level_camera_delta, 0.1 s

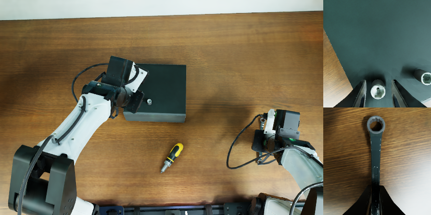R 328 881 212, 7 94 33, 98 0 -20, 10. L -99 790 331, 19 91 36, 89 0 -46, 31. Camera 896, -1 94 35, 100 1 0

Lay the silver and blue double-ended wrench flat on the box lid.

R498486504501499500490 L499486502501499500501
